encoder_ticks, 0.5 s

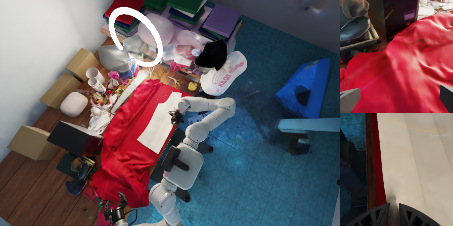R joints 6 27 -40 -126 18 2 57, 175 -257 77, 5 60 -80, 99 -11 -2, 10. L joints 130 -63 -166 -129 -15 50 -81, 259 411 272, 75 -30 -59, -37 -93 0, 90. Camera 88 -23 1310, 13 -24 -96, -87 -50 1
2119,2354,1591,611,2253,2068,2701,10,3530,1326,162,578,1878,2617,1126,90

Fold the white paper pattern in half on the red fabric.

2200,2229,1659,662,2368,2155,2751,0,3530,1326,162,578,1878,2617,1126,90
